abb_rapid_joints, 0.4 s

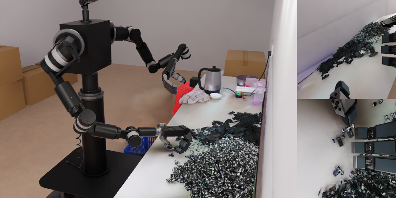R joints 127 -60 -145 -51 51 -14 -17, 531 -128 23, 0 -11 -99, -100 4 0, 14, tips -108 -72 126, -94 -92 119, -67 -106 120, -45 -125 114. L joints -83 -44 -144 93 -99 -135 -28, 421 437 234, 94 0 -35, 1 -100 3, 114, tips -112 41 144, -161 175 130, -136 197 130, -109 215 121. Camera 932 -1682 907, -32 88 -34, 94 34 0
T_ROB_R: MoveAbsJ [127.1,-60.1,-144.5,-51.3,50.9,-13.6,-16.8], vmax, fine, tool0;
T_ROB_R: g_MoveTo 14.0;
T_ROB_R: Set_thumb [-108.4,-71.5,125.7];
T_ROB_R: Set_index [-94.0,-92.0,119.0];
T_ROB_R: Set_middle [-67.0,-106.2,120.5];
T_ROB_R: Set_ring [-45.2,-125.3,114.0];
T_ROB_L: MoveAbsJ [-82.9,-43.6,-143.9,93.4,-99.3,-135.0,-27.7], vmax, fine, tool0;
T_ROB_L: g_MoveTo 114.0;
T_ROB_L: Set_thumb [-111.6,41.4,144.2];
T_ROB_L: Set_index [-161.1,174.6,129.8];
T_ROB_L: Set_middle [-136.0,196.9,129.6];
T_ROB_L: Set_ring [-109.0,215.2,121.3];

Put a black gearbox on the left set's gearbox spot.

T_ROB_R: MoveAbsJ [126.8,-59.7,-143.4,-52.5,51.2,-12.7,-17.3], vmax, fine, tool0;
T_ROB_R: g_MoveTo 13.5;
T_ROB_R: Set_thumb [-108.1,-70.9,126.3];
T_ROB_R: Set_index [-94.0,-92.1,118.9];
T_ROB_R: Set_middle [-67.5,-107.0,120.9];
T_ROB_R: Set_ring [-45.0,-124.9,113.9];
T_ROB_L: Set_index [-160.6,174.1,130.0];
T_ROB_L: Set_middle [-135.4,196.2,130.0];
T_ROB_L: Set_ring [-108.6,214.6,121.6];
